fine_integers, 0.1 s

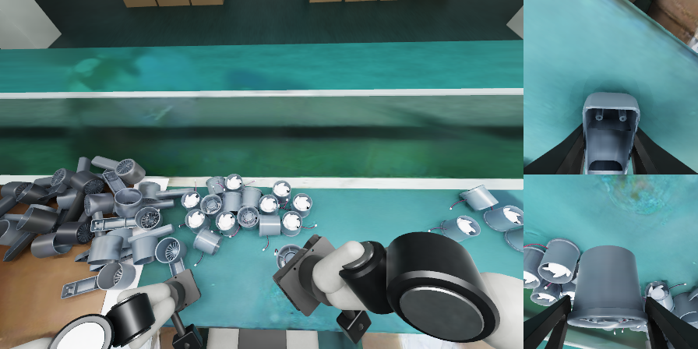R 305 -77 152, 25 23 -94, -68 73 -1, 60. L 255 183 14, 13 9 -99, -52 85 1, 33. Camera 259 -25 581, 50 4 -87, 2 -100 -3
30483,-7706,15208,-10267,26158,1704,5960,25488,18340,1448,-8122,28816,750,3308

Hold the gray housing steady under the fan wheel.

30525,-7691,15212,-10150,26143,1729,4480,25827,18426,2768,-8119,28777,651,1962
